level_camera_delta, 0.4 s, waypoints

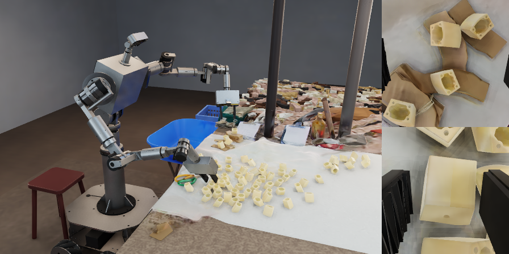R 97 822 1511, 43 81 40, 85 -22 -48, 42. L 228 679 2039, 3 92 -40, -100 -1 -9, 72. Camera 858, 0 34 94, 100 0 0

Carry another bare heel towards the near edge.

R503506503500501501499 L502501502499500500501
